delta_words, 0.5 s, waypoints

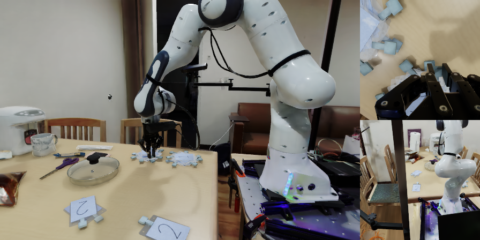R -137 373 830, 0 100 0, -78 0 -63, 20. Camera 417, 0 23 97, 100 -1 0

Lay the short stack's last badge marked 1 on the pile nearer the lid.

R right 2 up 10 near 2 tipaway 0 open 41
